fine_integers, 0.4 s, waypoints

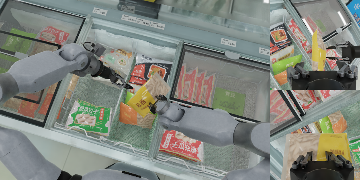R 475 -8 145, 43 28 -86, -83 49 -25, 36. L 483 121 258, 11 -65 -75, -56 -67 50, 89. Camera 101 -14 1254, 34 9 -94, 25 -97 0
47470,-832,14522,-13618,22179,245,3563,48344,12126,25789,23667,-6726,3937,8864

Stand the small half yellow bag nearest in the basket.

47666,-459,15002,-13598,22020,260,0,48375,12184,25819,23678,-6745,3952,8934
